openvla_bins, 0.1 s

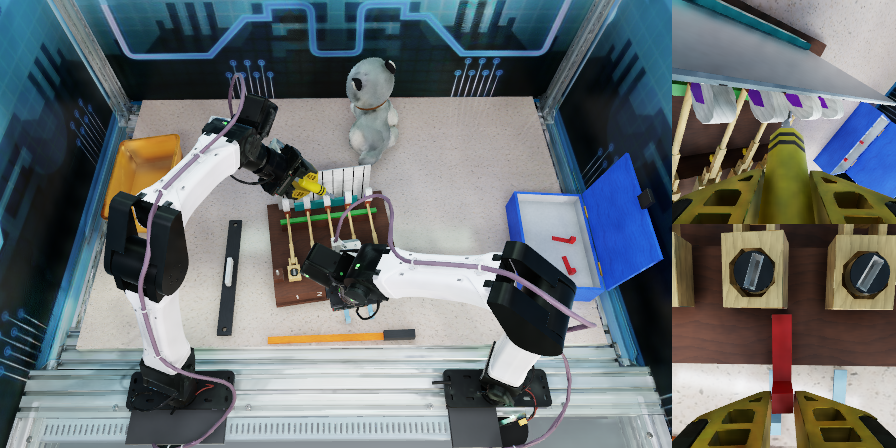R 26 143 950, -7 23 97, 98 -14 11, 9. L -55 -81 963, 65 29 70, 61 -75 -25, 21. Camera 956, 0 -50 -87

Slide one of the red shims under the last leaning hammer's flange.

127 126 129 129 128 128 0 128 128 128 128 128 128 0
